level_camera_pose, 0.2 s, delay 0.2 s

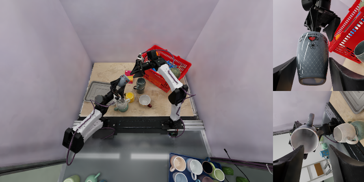R -27 622 485, -93 35 -9, 34 93 15, 52. L -107 629 414, 77 -34 55, 51 84 -19, 63. Camera 969, 0 88 48, 100 0 0
R493655371407535491534593515052 L473657354577466555551584481063

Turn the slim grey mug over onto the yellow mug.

R488659369408538495537592513052 L473657354577466555551584480022
